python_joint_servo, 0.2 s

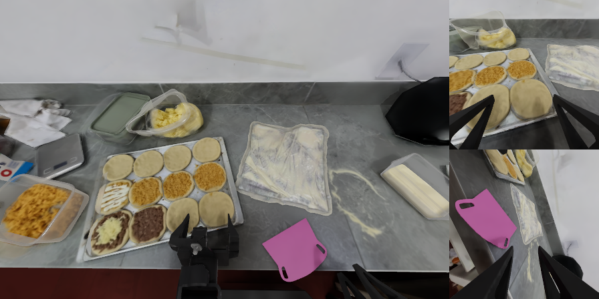R joints 12 17 32 -120 51 15 29, 329 -66 83, 91 30 -29, 39 -34 86, 41. L joints -5 -6 1 106 6 1 -33, 437 232 63, 93 0 -38, 0 -100 0, 99. Camera 368 185 493, 54 1 -84, 0 -100 -1
right.servo_j([0.213, 0.301, 0.554, -2.090, 0.884, 0.263, 0.505])
right.gripper.move(0.041)
left.servo_j([-0.092, -0.099, 0.020, 1.849, 0.101, 0.014, -0.572])
left.gripper.move(0.099)

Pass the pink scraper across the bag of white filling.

right.servo_j([0.180, 0.323, 0.652, -2.094, 1.013, 0.325, 0.511])
left.servo_j([-0.092, -0.103, 0.024, 1.851, 0.105, 0.012, -0.575])
